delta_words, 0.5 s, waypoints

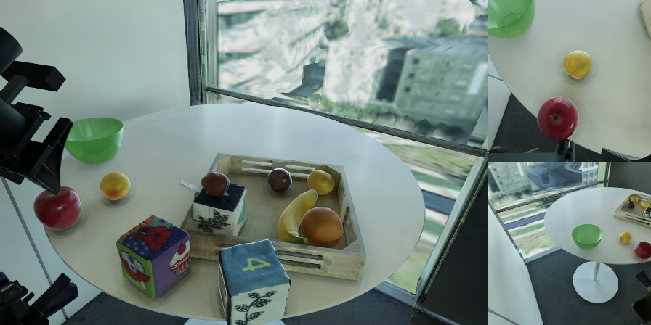R -329 278 396, 15 84 51, 95 2 -32, 74. Camera 402, 1 50 87, 100 -3 0

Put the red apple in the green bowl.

R left 13 up 1 ccw 3 tipright 2
